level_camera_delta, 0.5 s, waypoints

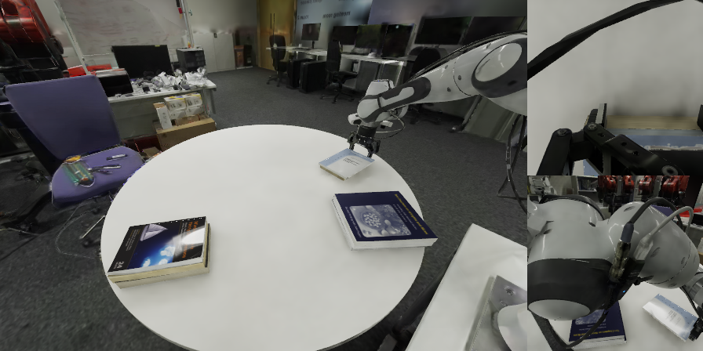R 447 548 880, -2 100 0, 60 1 -80, 87. Camera 562, -2 60 80, 100 3 0

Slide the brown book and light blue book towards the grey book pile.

R461500471499500501501
